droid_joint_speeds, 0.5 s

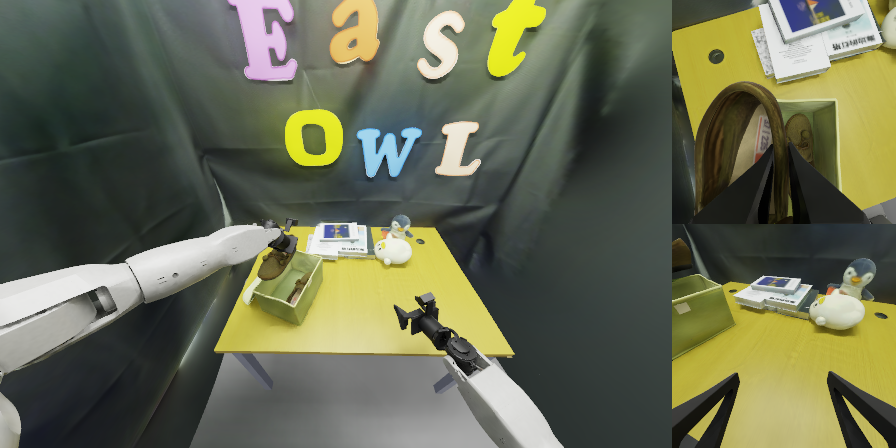R joints 18 -31 12 115 -26 -19 -1, 515 -193 205, 88 34 -34, 35 -94 -1, 89. L joints 73 52 -91 -85 98 42 -20, 729 252 267, 49 -17 -85, -32 -95 0, 15. Torso joints -201. Base. Camera 154 59 847, 79 1 -61, 1 -100 0

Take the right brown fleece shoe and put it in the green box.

[0.00, 0.00, 0.00, 0.00, 0.00, 0.00, 0.00, 0.00, -0.07, -0.04, -0.05, 0.09, -0.08, -0.12, 0.08, 1.00, 0.000, 0.000, 0.000, 0.000]
